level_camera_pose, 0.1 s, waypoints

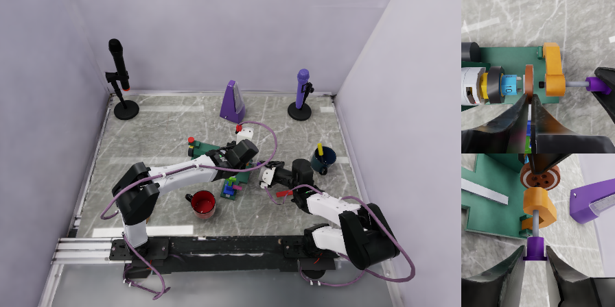R 148 864 454, -80 30 52, 18 -71 68, 26. L 56 837 468, 20 66 72, 97 0 -26, 8. Camera 978, 3 86 51, 100 -3 0
R537716363420530552518429568026 L514709367520566572597500474008

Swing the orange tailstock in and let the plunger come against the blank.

R539719364423532555519430569000 L513712367518565574597500475000
